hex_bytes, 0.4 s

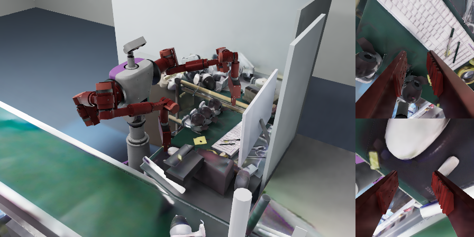R -73 1160 1412, 0 100 -1, 19 0 -98, 43. L 336 1016 1659, 5 100 0, 4 0 -100, 24. Camera 1229, 0 56 83, 100 0 0

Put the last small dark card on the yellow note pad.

8217E598E7FF802794B42800800800800800800BB8
